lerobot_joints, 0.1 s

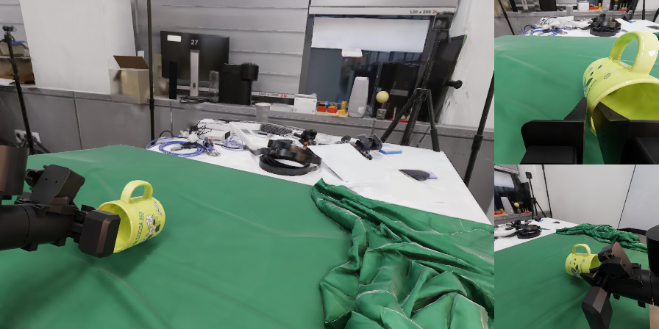R joints 21 115 26 63 17 8, 396 97 72, 91 3 -41, 4 -100 1, 3. Camera 85 -298 352, 87 34 -34, 38 -92 6
{"j1.pos": 21.0, "j2.pos": 115.3, "j3.pos": 26.0, "j4.pos": 63.3, "j5.pos": 17.4, "j6.pos": 7.8, "grip.pos": 3}

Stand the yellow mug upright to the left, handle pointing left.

{"j1.pos": 23.0, "j2.pos": 104.9, "j3.pos": 32.9, "j4.pos": 37.5, "j5.pos": 16.6, "j6.pos": -1.2, "grip.pos": 0}
